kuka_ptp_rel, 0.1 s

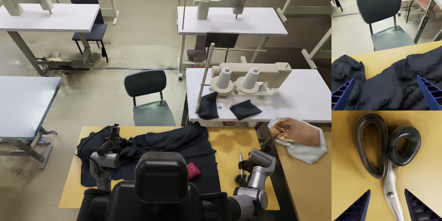R joints -20 -48 -13 -53 -44 78 81, 305 -567 30, 0 0 -100, 34 94 0, 57. L joints -7 8 8 -136 14 84 93, 436 233 244, 79 -9 -61, -12 -99 0, 103. Camera -83 -34 1297, 56 0 -83, 1 -100 1

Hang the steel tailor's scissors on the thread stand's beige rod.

R: PTP_REL {A1 -0.51, A2 0.09, A3 0.17, A4 1.10, A5 0.09, A6 -0.51, A7 -0.44}
R: GRIP(56.4)
